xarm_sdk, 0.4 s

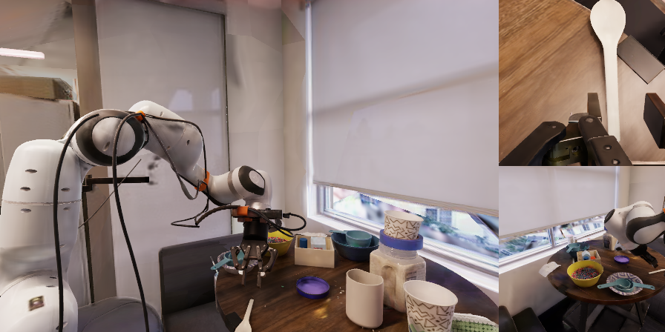R 442 6 58, -40 -54 -74, -81 59 0, 36. Camera 172 -554 407, 43 90 -7, 90 -44 -2
arm.set_servo_cartesian([441.8, 6.3, 57.5, 179.8, -42.3, -125.6])
arm.set_gripper_position(350)

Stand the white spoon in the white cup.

arm.set_servo_cartesian([439.7, 4.1, 45.5, 179.8, -42.2, -125.2])
arm.set_gripper_position(357)
